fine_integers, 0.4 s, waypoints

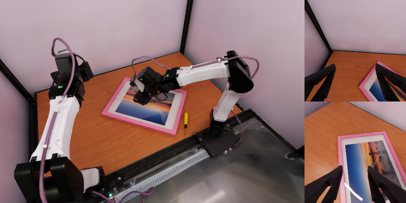R 290 -7 162, 58 35 -73, 56 -83 5, 53. L 382 238 346, 94 1 -34, 3 -100 6, 87. Camera -250 178 782, 59 -29 -76, -44 -90 0
29033,-667,16171,-26450,-8430,-10614,5318,38232,23760,34570,25512,879,17823,8720

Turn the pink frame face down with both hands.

28578,5060,14533,-26123,-8883,-10181,5218,38232,23760,34575,25510,879,17824,8720
